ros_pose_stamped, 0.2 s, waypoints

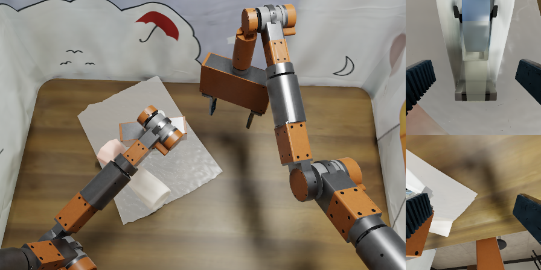R 505 -70 186, -17 6 -98, -35 -94 1, 88. L 494 121 42, 23 4 -97, 17 -99 -1, 88. Camera 59 -18 1055, 41 1 -91, 4 -100 0
right_pose: {position: {x: 0.5052, y: -0.0704, z: 0.1856}, orientation: {x: -0.980, y: 0.177, z: 0.091, w: 0.012}}
right_gripper: {position: 0.0878}
left_pose: {position: {x: 0.4942, y: 0.1208, z: 0.0423}, orientation: {x: -0.990, y: -0.082, z: -0.118, w: 0.012}}
left_gripper: {position: 0.0877}

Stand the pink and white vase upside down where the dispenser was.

right_gripper: {position: 0.0877}
left_pose: {position: {x: 0.4809, y: 0.1218, z: 0.0890}, orientation: {x: -0.990, y: -0.083, z: -0.117, w: 0.013}}
left_gripper: {position: 0.0880}
